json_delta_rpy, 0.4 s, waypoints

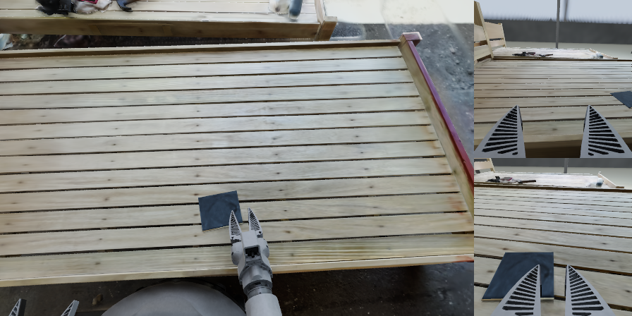R 563 -231 58, 78 13 -61, 17 -98 0, 45. L 341 244 161, 93 -3 -36, -3 -100 2, 119. Camera 477 -211 790, 36 -1 -93, -1 -100 1

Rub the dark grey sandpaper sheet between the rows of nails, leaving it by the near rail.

{"right": {"position": {"x": 9.2, "y": 1.1, "z": -5.7}, "rotation": {"roll": -0.1, "pitch": 0.7, "yaw": 0.5}, "grip": 0.38}}
